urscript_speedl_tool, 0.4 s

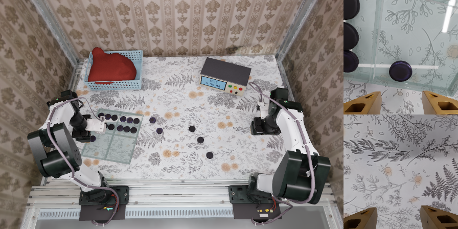R 343 847 391, 1 99 15, 100 -1 0, 41. L -405 884 407, -1 100 -1, 6 -1 -100, 40. Camera 944, -3 87 49, 100 4 0

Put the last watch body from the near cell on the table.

speedl(in_tool([0.000, 0.000, 0.000, 0.00, 0.00, 0.00]), a=5) # right
rq_move(144) # right
speedl(in_tool([0.000, -0.001, 0.008, 0.00, 0.00, 0.01]), a=5) # left
rq_move(145) # left
